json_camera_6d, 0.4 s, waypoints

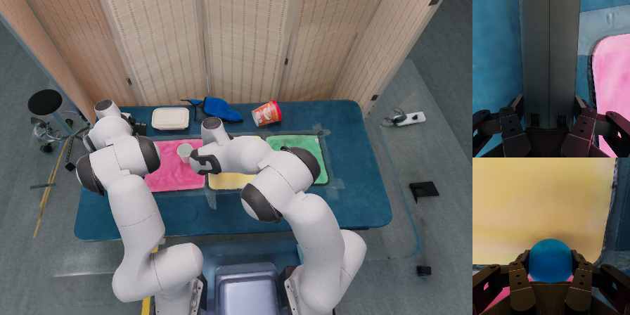R -94 41 1329, -2 51 86, 9 86 -50, 48. L -509 -36 1395, 1 51 86, 99 9 -7, 58. Camera 1228, 0 -50 -86
{"right": {"position": [-0.094, 0.041, 1.329], "rotation": [0.996, -0.071, 0.060, 0.091, 0.859, -0.504], "gripper": 0.048}, "left": {"position": [-0.509, -0.036, 1.395], "rotation": [0.112, -0.854, 0.508, 0.994, 0.089, -0.069], "gripper": 0.058}}

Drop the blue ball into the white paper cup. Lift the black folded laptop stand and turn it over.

{"right": {"position": [-0.119, -0.015, 1.253], "rotation": [0.991, 0.119, -0.063, -0.135, 0.854, -0.503], "gripper": 0.008}, "left": {"position": [-0.514, -0.060, 1.291], "rotation": [0.077, -0.858, 0.508, 0.997, 0.067, -0.039], "gripper": 0.018}}
